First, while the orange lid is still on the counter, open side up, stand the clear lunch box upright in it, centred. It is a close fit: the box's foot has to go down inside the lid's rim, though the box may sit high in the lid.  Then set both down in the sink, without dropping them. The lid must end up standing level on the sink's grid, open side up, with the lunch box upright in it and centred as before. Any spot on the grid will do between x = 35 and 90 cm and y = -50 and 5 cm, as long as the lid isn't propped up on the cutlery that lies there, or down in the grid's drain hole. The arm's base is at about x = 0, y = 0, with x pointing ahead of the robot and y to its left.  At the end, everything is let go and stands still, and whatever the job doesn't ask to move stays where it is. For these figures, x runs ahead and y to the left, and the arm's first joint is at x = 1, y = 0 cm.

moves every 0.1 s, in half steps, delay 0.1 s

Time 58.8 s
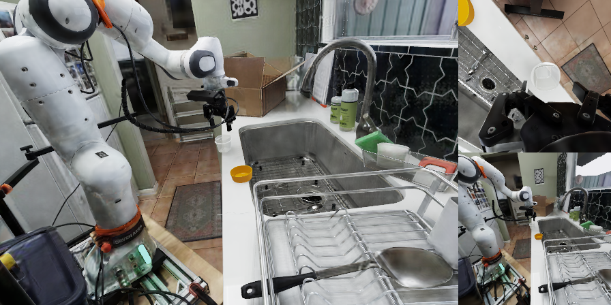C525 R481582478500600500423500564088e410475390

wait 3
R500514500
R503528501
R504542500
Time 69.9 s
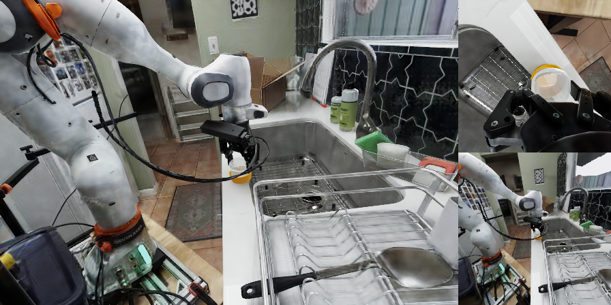C525 R496594417495600501424496565073e402475374

R505502506
R505502504
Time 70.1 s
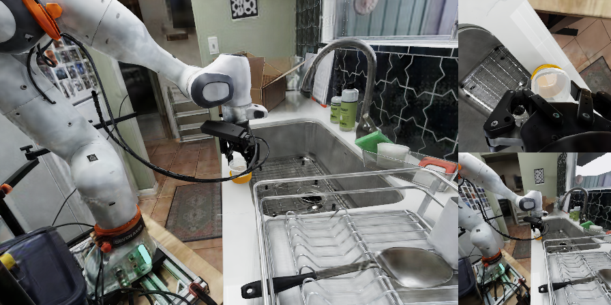C525 R497594417496600501424496565073e402475374

R504502503
hold
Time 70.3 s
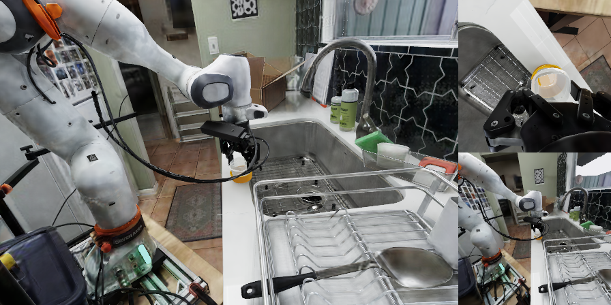C525 R497594417496600502424496565073e402475374

hold
hold
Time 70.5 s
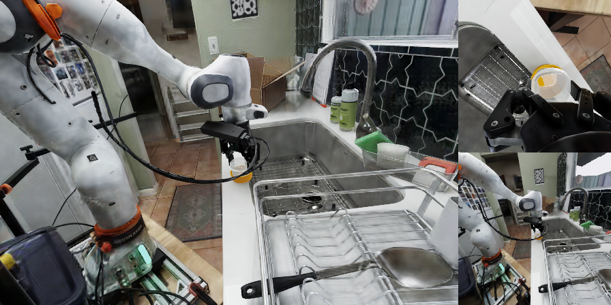C525 R497594417496600502424496565073e402475374

R500500500500498500516
R500500500500498500516
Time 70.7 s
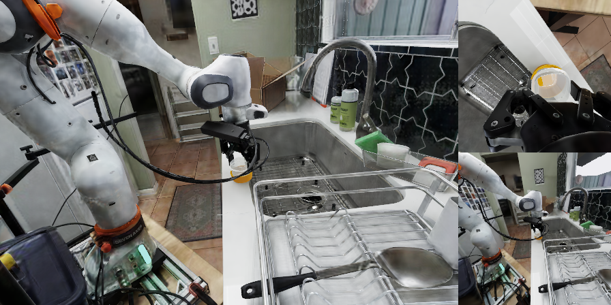C525 R497594417496600502424496565073e402475374

R500500500500498500516
R499500498500498500508
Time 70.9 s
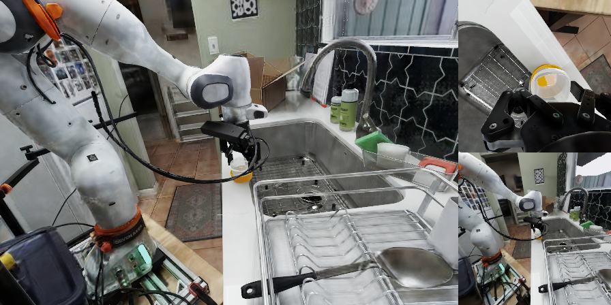C525 R497594418496600502424496565089e402475374

hold
hold
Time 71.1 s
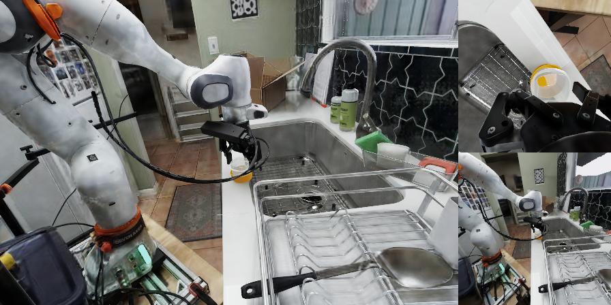C525 R497594417496600502424496564088e402475374

hold
hold
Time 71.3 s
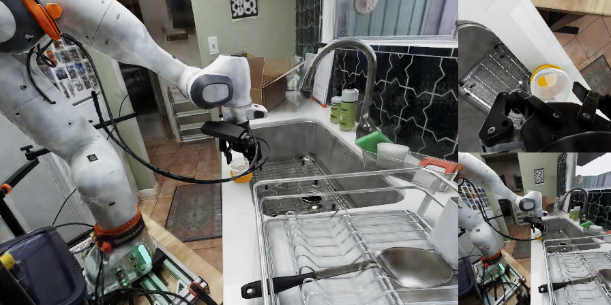C525 R497595417496600502423496564088e402475374

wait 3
R500508500499500498500
R500516500
R500522500498500496500
R500518500
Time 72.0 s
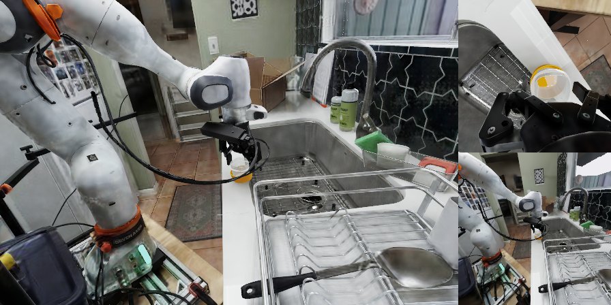C525 R497596417497600502423496564088e402475374

R502518499495500496500
R502518499495500496500
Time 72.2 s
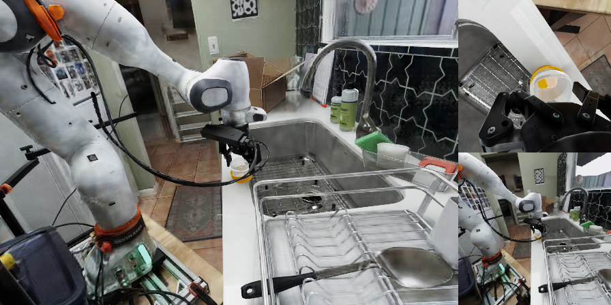C525 R497597418497600502423496564088e402475375

R502520499495500496500
R502520499493500495500
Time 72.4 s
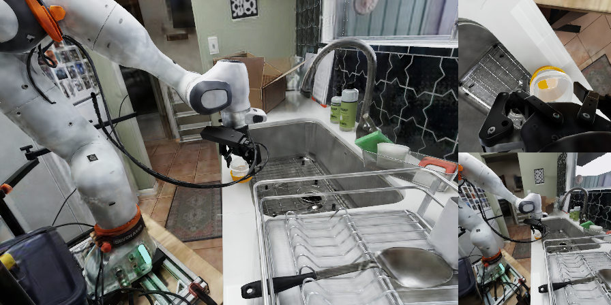C525 R497598418498600503423497564088e403475375

R502514499494500496500
R504508498494500496500
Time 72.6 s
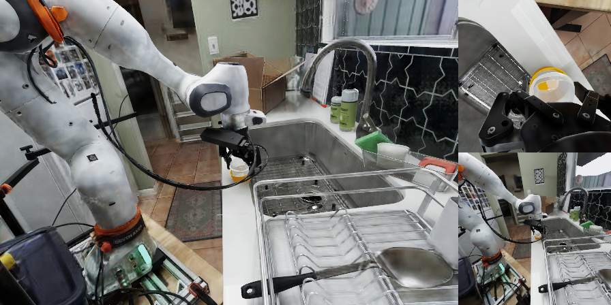C525 R496600418499600503423497564088e403475375

R503504496494500496500
R504502495494500496500
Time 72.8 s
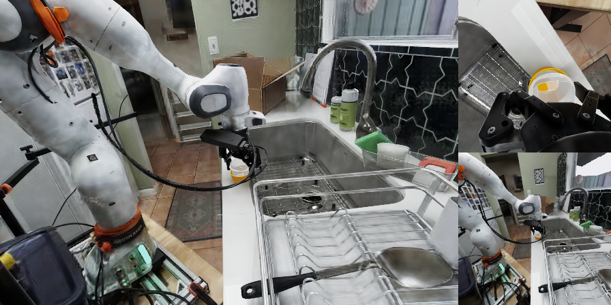C525 R497600418499600503423497564088e403475375

R503502496494500496500
R503500496494500496500
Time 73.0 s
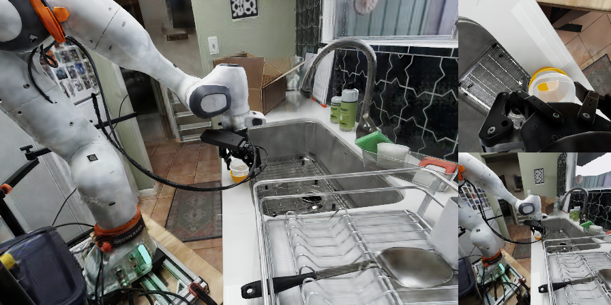C525 R497600418499600502423498564088e403475375

R503500496495502498500
hold
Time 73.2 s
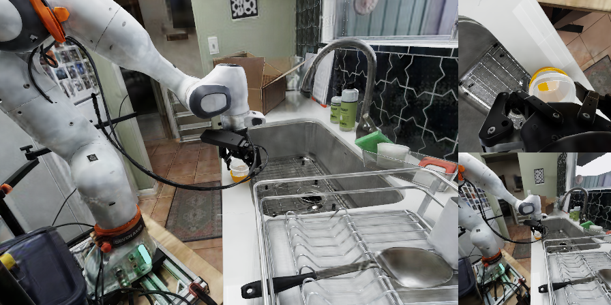C525 R497600418500600501423499563088e403475376

R503500496
R503500496
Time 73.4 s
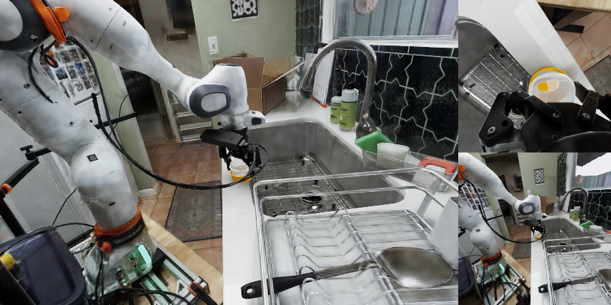C525 R497600418500600500423500564088e403475376

hold
hold
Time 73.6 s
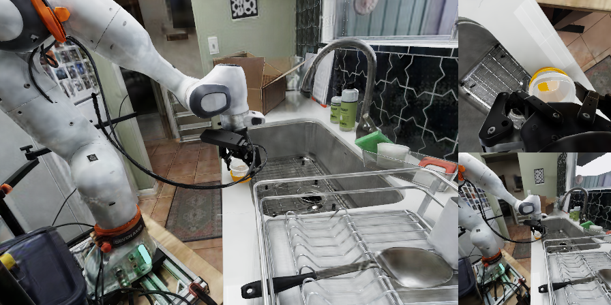C525 R497600418500600500423500564088e403475376

hold
R502498499500500500460
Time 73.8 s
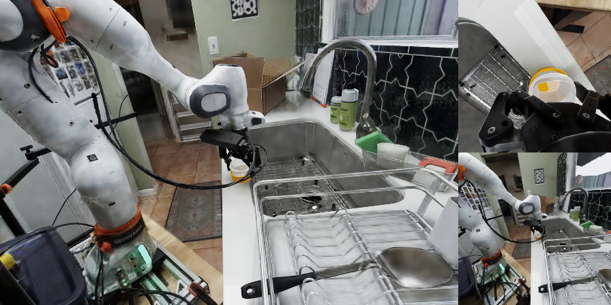C525 R497600418500600500423500564088e403475376

R502498499500500500460
R502498499500500500460
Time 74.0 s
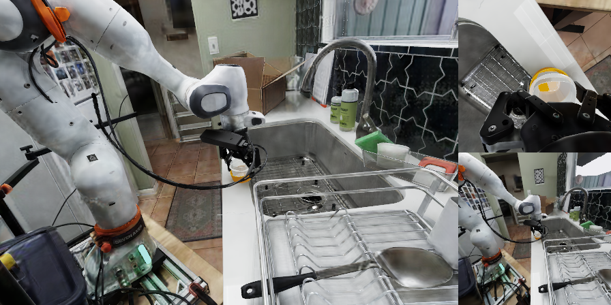C525 R497600417500600500423500564076e403475376

R502500499500500500465
R500500500500500500465
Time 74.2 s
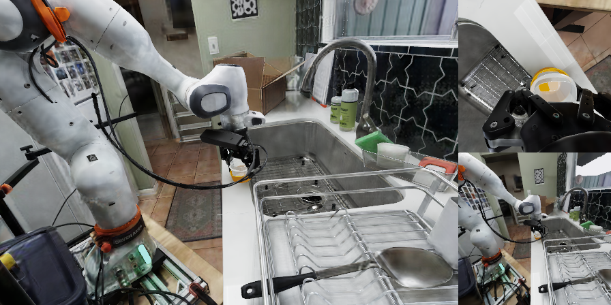C525 R497600417500600500423500564076e403475376

R500500500500500500465
hold
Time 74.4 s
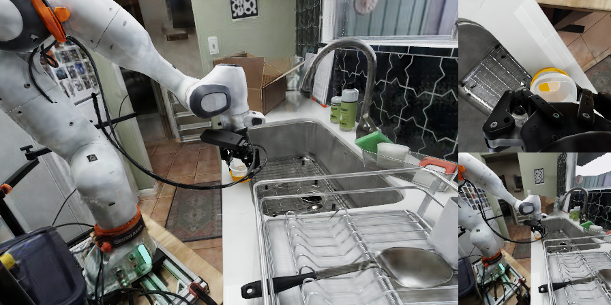C525 R497600417500600500423500564076e403475376

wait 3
R503474505
R505448511
R518444536
R525448559
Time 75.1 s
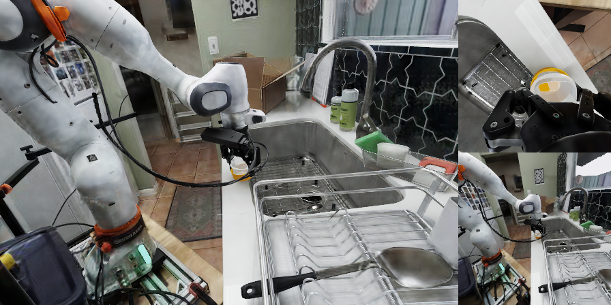C525 R499597419501600500423501564076e403475376

R528458578
R518476567
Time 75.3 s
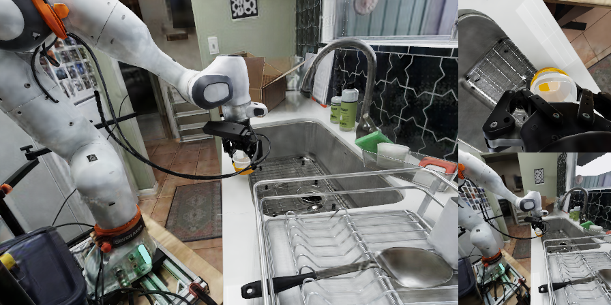C525 R502593423503600500423503564076e404475377

R520492575501500506490
R524502582502502508490
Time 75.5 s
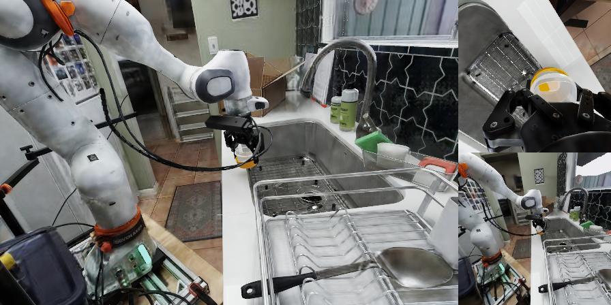C525 R504592427504600499423504563076e406475379

R530504595502502508490
R527504583502502508490
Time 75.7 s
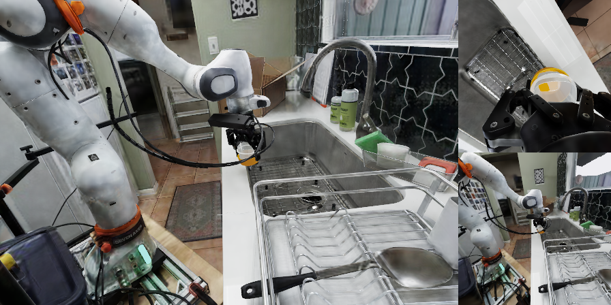C525 R507592434504600499423504563076e410475382

R528508587502502508490
R532510589502502508490
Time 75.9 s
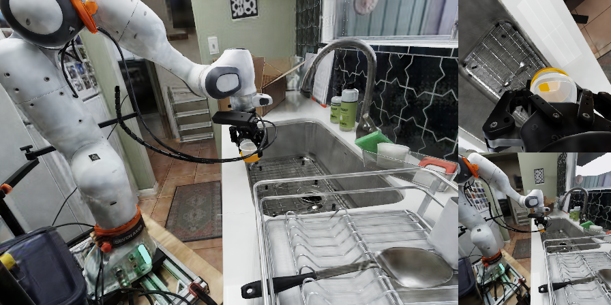C525 R508593438504600499423504563076e413475385

R536510596502502508490
R527508583504504507490
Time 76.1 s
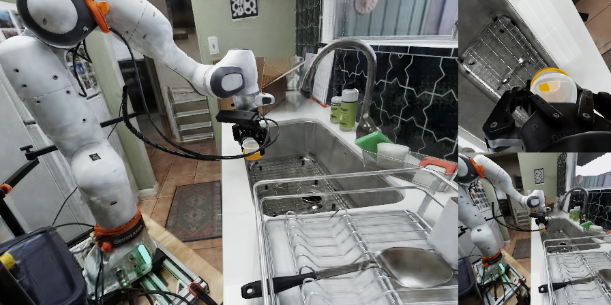C525 R511593443504600499423504563076e417476388

R527518583502504508490
R527528585502504508490
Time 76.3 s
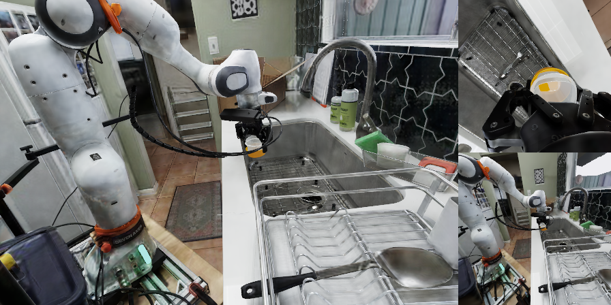C525 R514595449503600499423504563076e422477393

R530534590502502508490
R527530579504502507490
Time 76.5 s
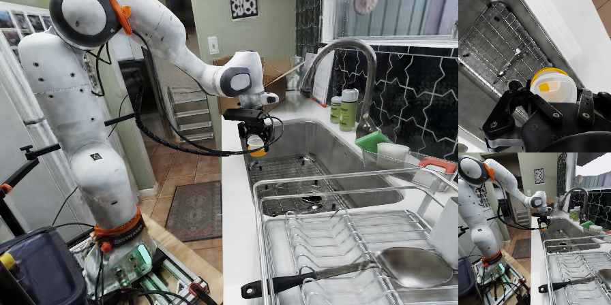C525 R516597453503600498423503563076e425478395

R527540579504502507490
R528548578503502505490
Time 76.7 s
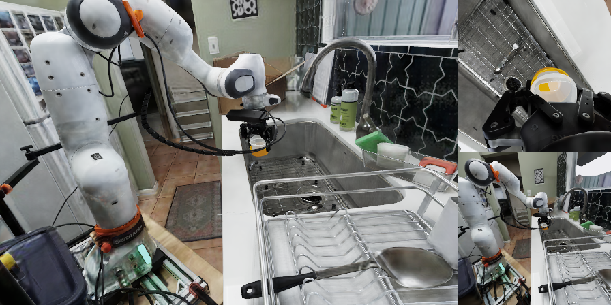C525 R518600459502600498423503563076e430481400

R531554583505502504490
R526546572505504504490
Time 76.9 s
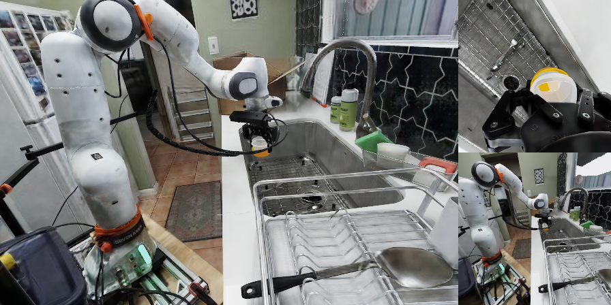C525 R520603462501600498422502563076e433482403

R526552574504504503490
R529554575
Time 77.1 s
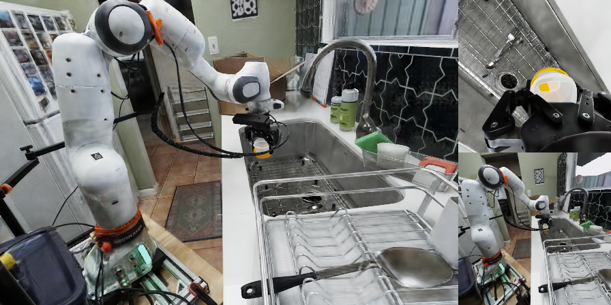C525 R522607466501600498423502563076e437485406

R533558582
R527548571
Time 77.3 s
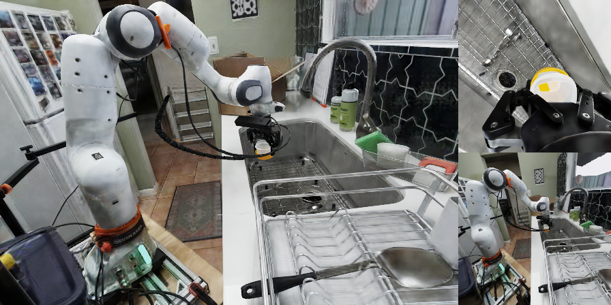C525 R524611470501600498423502563076e440488409

R528552573
R529556575
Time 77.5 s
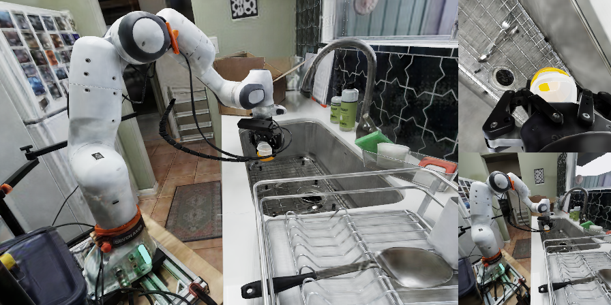C525 R526615474501600498423502563076e443491413

R533560582
R527550571
